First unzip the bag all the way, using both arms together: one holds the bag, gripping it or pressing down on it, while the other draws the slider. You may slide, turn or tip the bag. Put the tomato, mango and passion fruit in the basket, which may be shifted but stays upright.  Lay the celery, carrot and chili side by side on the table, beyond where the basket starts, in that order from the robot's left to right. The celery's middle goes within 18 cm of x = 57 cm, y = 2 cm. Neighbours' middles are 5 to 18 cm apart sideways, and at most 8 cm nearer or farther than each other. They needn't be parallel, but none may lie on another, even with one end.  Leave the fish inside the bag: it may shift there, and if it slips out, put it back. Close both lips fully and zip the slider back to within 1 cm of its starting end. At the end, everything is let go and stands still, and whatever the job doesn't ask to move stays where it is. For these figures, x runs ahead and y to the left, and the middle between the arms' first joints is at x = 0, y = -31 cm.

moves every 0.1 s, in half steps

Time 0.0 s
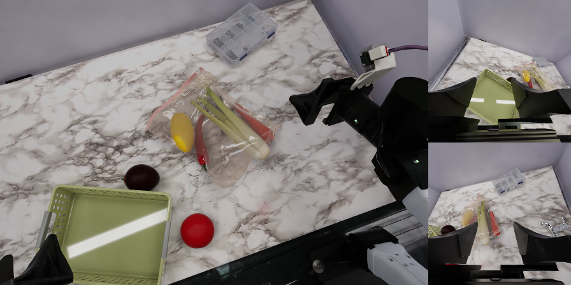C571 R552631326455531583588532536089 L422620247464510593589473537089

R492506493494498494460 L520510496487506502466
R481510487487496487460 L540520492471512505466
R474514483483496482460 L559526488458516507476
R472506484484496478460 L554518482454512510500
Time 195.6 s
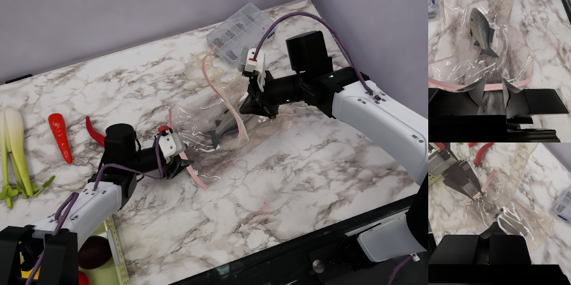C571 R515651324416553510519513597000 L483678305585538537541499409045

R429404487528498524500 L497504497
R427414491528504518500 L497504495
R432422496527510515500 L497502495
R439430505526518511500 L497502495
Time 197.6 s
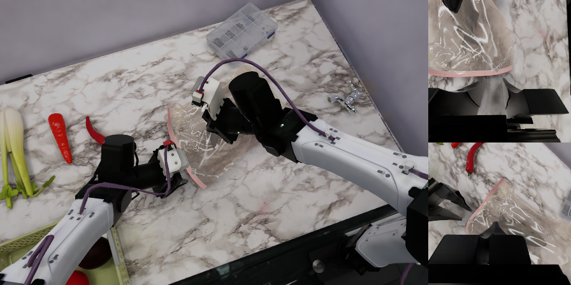C571 R495657316425559531539502592000 L480676291577555533541497409045

R508512515501508496500 L502498467497502514500
R508512515501508496500 L501496471498502512500
R508512515501508496500 L501496473498502512500
R508512515501508496500 L501496473498502512500
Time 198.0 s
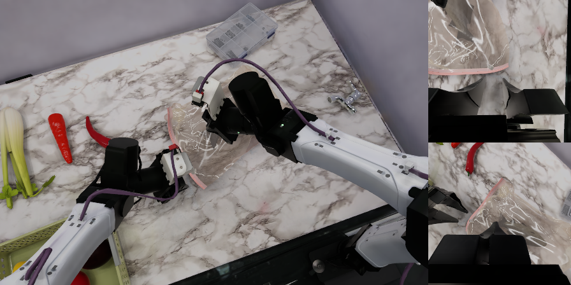C571 R495657316425559531539502592000 L481675288574560531541497409045

R508512515501508496500 L502496475499502510500
R508512515501508496500 L500496481502502507500
R508512515501508496500 L498496487
R508512515501508496500 L499498489
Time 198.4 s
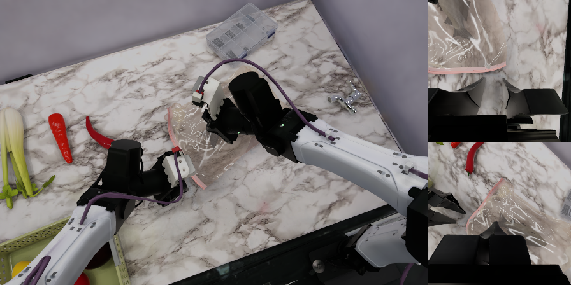C571 R495657316425559531539502592000 L481675286572562531542496409045

R508512515501508496500 L501496492
R508512515501508496500 L501494492
R508512515501508496500 L502494494
R508512515501508496500 L501494498
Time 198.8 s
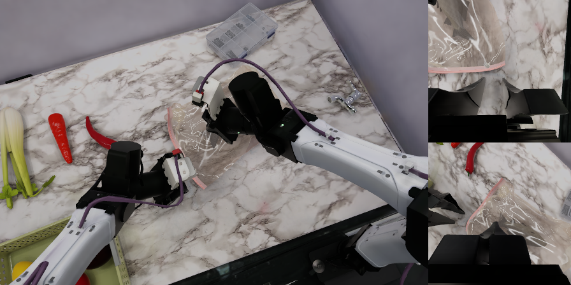C571 R495657316425559531539502592000 L481675285572562531541498409045

R508512515501508496500
R508512515501508496500
R508512515501508496500
R508512515501508496500
R508512515501508496500
R508512513501508496500
R506512513501508496500 L508506513
R508512515501508496500 L515512526
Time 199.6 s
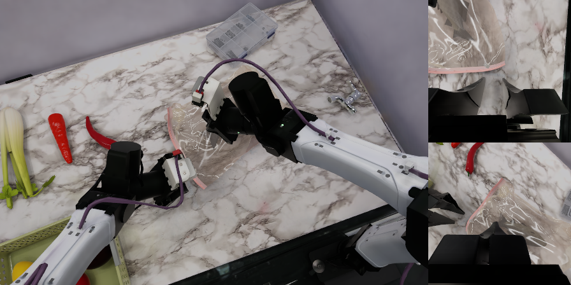C571 R495657316425559531539502592000 L481675285572562531540499408045

R508512515501508496500 L518514533
R508512515501508496500 L520516542
R508512515501508496500 L519512544
R508512515501508496500 L517506544
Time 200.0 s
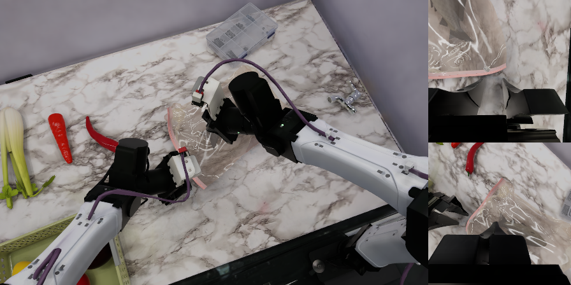C571 R495657316425559531539502592000 L483677287572564529539498408045

R508512515501508496500 L516504541
R508512515501508496500 L517504537
R508512515501508496500 L520506536
R508512515501508496500 L520508534
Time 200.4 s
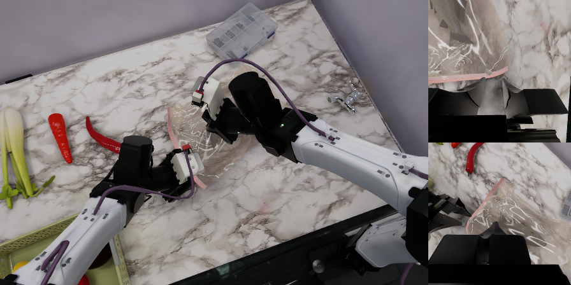C571 R495657316425559531539502592000 L485679289572564529539498408045

R508512515501508496500 L518506533
R508512515501508496500 L513502532
R508512513501508496500 L509498530
R508512515501508496500 L507496530
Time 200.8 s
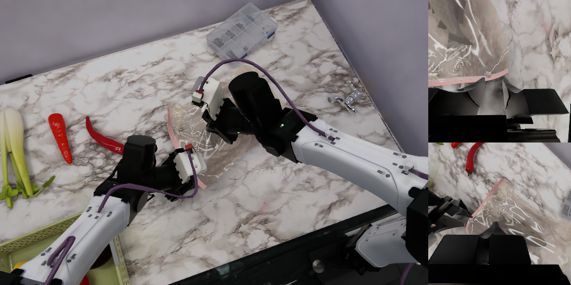C571 R495657316425559531539502592000 L485680289571564529539498408045

R508512515501508496500 L508498528
R508512515501508496500 L508498528
R508512515501508496500 L507498523
R508512515501508496500 L504498514
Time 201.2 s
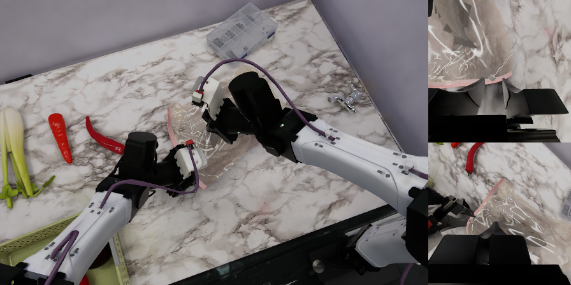C571 R495657316425559531539502592000 L486679292572563531540499408045

R508512515501508496500 L503498505
R508512515501508496500
R508512515501508498500
R508512515501508496500
R508512513501508496500
R506512513501508496500
R506512513501508496500
